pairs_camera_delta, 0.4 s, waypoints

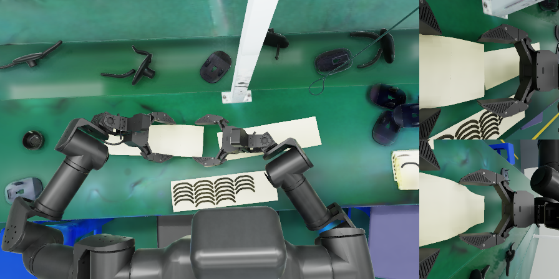R -62 4 1048, -93 1 38, 6 -98 17, 108. L -113 4 1061, 73 16 66, -7 98 -16, 102. Camera 1113, 0 -17 -99

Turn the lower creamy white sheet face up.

R: position x=-4 y=+2 z=+18 rotation rx=+0.1 ry=-0.1 rz=-0.3 grip=-13 | L: position x=+0 y=+0 z=+0 grip=-2
